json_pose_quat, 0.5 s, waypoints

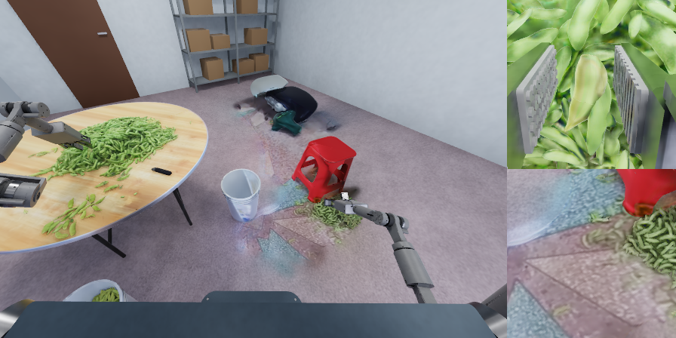R 596 -425 625, 72 2 -69, 1 -100 -2, 81. L 730 813 859, 53 21 -82, 36 -93 -1, 29. Base. Camera 60 1 1371, 72 0 -70, 0 -100 1
{"right": {"position": [0.596, -0.425, 0.625], "rotation": [0.011, -0.919, -0.003, -0.393], "gripper": 0.081}, "left": {"position": [0.730, 0.813, 0.859], "rotation": [0.060, -0.938, -0.174, -0.293], "gripper": 0.029}, "base": [0.000, 0.000, 0.000]}

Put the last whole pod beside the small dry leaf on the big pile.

{"right": {"rotation": [0.010, -0.919, -0.003, -0.393]}, "left": {"position": [0.686, 0.777, 0.887], "rotation": [0.004, -0.974, 0.006, -0.225], "gripper": 0.031}}
